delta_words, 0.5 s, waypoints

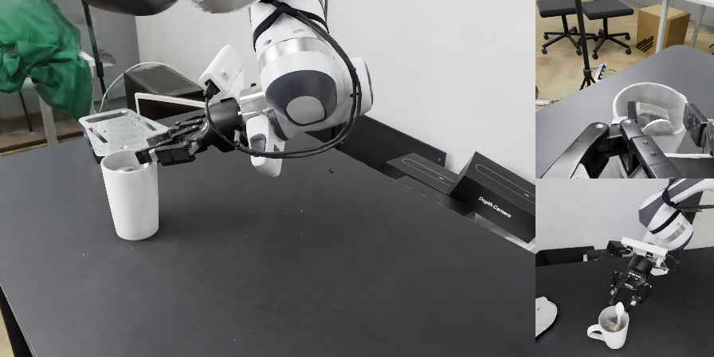R -182 374 793, -93 34 12, 13 0 99, 48. Camera 521, 0 47 88, 100 0 0

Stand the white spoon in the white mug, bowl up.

R right 34 up 96 near 6 tipleft 1 close 1
